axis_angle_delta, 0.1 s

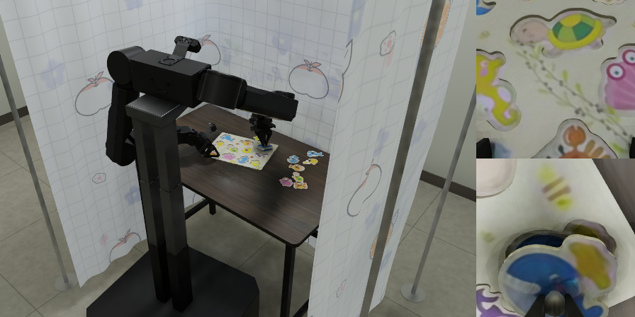R 609 -102 36, -2 -14 -99, 88 -48 5, 11. L 459 80 19, 60 -39 -69, -56 -83 -1, 81. Base. Camera -1027 -971 1217, 70 43 -56, 53 -85 0

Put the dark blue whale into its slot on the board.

right position: 0.0 -0.1 0.0; rotation: -0.96 -0.27 0.11 0.2; gripper: 0.0
left position: -0.9 0.3 -1.0; rotation: 0.26 0.96 0.00 1.6; gripper: 8.0
base: 0.0 0.0 0.0
